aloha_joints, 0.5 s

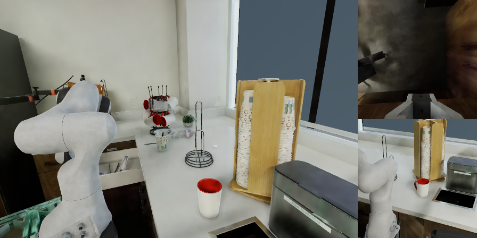R joints 69 69 21 -88 -51 142 8, 23 629 -121, 15 -5 -99, 35 94 0, 0. Camera -14 -582 506, 55 80 -26, 82 -58 -4
[1.204, 1.210, 0.367, -1.529, -0.898, 2.486, 0.132, 0.00]

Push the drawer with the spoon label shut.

[1.189, 1.203, 0.360, -1.542, -0.908, 2.493, 0.131, 0.00]
